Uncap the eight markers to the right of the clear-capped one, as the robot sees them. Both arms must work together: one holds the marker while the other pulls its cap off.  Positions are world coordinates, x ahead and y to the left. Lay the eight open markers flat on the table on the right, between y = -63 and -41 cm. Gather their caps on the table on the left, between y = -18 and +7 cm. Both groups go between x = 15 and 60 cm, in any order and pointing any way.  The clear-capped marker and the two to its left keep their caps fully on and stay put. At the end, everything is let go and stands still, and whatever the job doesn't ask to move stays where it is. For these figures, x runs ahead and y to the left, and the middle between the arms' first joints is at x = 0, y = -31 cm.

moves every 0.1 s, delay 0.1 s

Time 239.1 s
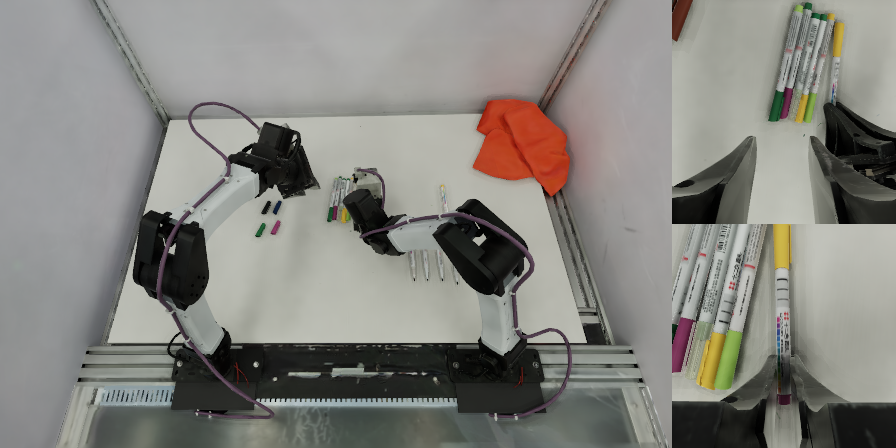C560 R516733389494556583600500508009 L481707390532579553589457511034

R500500499500500500491
R500500499500500500491
R501485500
R501470500
R501459500
R499452487500499505491 L514503500
R496447478501499511491 L528505500
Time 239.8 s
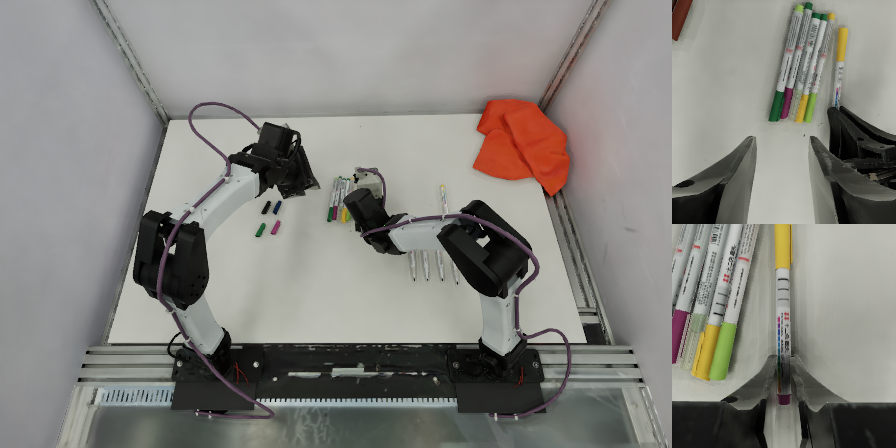C560 R517731387495558581600498508009 L481707390532579552589457511034

R495451473501499515491 L536506501
R496470461499498518491 L542502503
R496488457497497518491 L539496507503498498500
R496499457497497518491 L535493510504497498500
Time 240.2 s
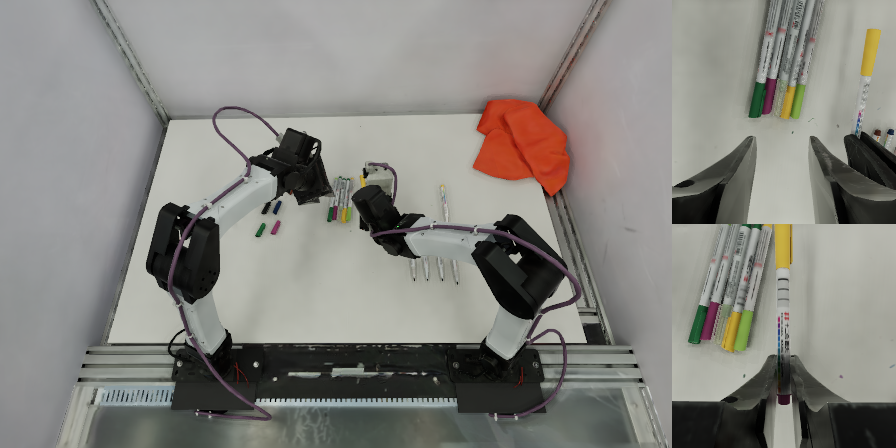C560 R518720379488556582599508508009 L491712387532581548590459510034

R492495470499498517491 L526492510504497498500
R487485486502499515491 L523494508504497498500
R485480498503499513491 L520494507504497499500
R486480502503500510491 L520493508504497499500
